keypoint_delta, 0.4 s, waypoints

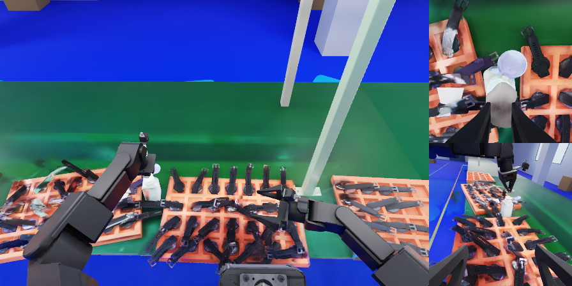R 122 706 438, -94 14 31, 29 -13 95, 77. L -248 757 602, 2 95 31, 100 0 -7, 21. Camera 917, -1 71 70, 100 1 0

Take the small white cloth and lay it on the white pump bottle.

R500501500500500495502499504 L496497503490500502511501500
